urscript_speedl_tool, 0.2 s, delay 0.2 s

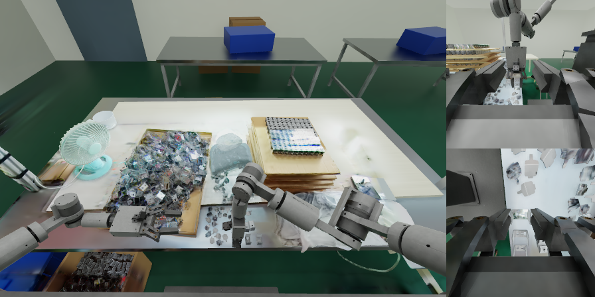R 58 815 303, 0 100 1, 0 -1 100, 33. L -151 641 288, 100 1 -2, -2 0 -100, 46. Base. Camera 851, 1 71 71, 100 -1 0

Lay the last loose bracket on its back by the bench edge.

speedl(in_tool([-0.004, -0.005, 0.009, 0.01, -0.03, 0.02]), a=5) # right
rq_move(104) # right
speedl(in_tool([0.000, 0.000, 0.000, 0.00, 0.00, 0.00]), a=5) # left
rq_move(94) # left
set_base([0.000, 0.000, 0.00])
